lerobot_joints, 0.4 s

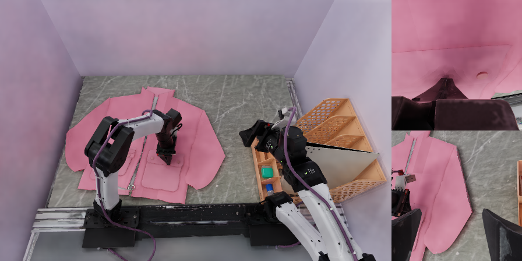R joints 18 34 41 -30 -1 28, 231 -211 248, 87 29 -39, 10 -89 -45, 78. L joints -34 111 70 -51 9 -27, 227 97 25, -11 -12 -99, -11 -99 13, 0. Camera -183 16 968, 51 -3 -86, -2 -100 2
{"right_j1.pos": 17.6, "right_j2.pos": 33.9, "right_j3.pos": 41.0, "right_j4.pos": -30.4, "right_j5.pos": -0.9, "right_j6.pos": 28.4, "right_grip.pos": 89, "left_j1.pos": -34.1, "left_j2.pos": 111.3, "left_j3.pos": 70.4, "left_j4.pos": -50.5, "left_j5.pos": 8.9, "left_j6.pos": -27.4, "left_grip.pos": 0}

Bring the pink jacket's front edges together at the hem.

{"right_j1.pos": 38.1, "right_j2.pos": 32.8, "right_j3.pos": 33.2, "right_j4.pos": -22.0, "right_j5.pos": 8.4, "right_j6.pos": 27.4, "right_grip.pos": 0, "left_j1.pos": -33.5, "left_j2.pos": 109.9, "left_j3.pos": 72.0, "left_j4.pos": -53.5, "left_j5.pos": 7.4, "left_j6.pos": -26.9, "left_grip.pos": 0}
